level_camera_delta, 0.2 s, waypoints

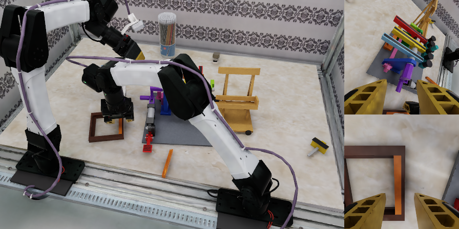R -179 718 703, -2 97 24, 99 -1 12, 39. L -108 548 827, 78 62 -10, 25 -45 -85, 40. Camera 755, 0 70 71, 100 1 0

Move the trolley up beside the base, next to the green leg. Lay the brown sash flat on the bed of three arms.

R498516504502500502501 L500500500500500500501
